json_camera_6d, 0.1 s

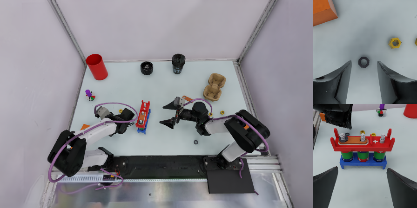R 38 56 916, -98 -15 15, 20 -84 50, 87. L -264 131 985, -61 -5 79, 58 -71 41, 45. Camera 969, -2 -51 -86
{"right": {"position": [0.038, 0.056, 0.916], "rotation": [-0.055, -0.515, -0.856, 0.203, -0.845, 0.495], "gripper": 0.087}, "left": {"position": [-0.264, 0.131, 0.985], "rotation": [-0.540, -0.707, -0.457, 0.581, -0.706, 0.405], "gripper": 0.045}}

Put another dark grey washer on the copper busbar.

{"right": {"position": [0.038, 0.056, 0.916], "rotation": [-0.055, -0.514, -0.856, 0.203, -0.845, 0.495], "gripper": 0.088}, "left": {"position": [-0.265, 0.132, 0.984], "rotation": [-0.536, -0.714, -0.450, 0.582, -0.699, 0.416], "gripper": 0.046}}
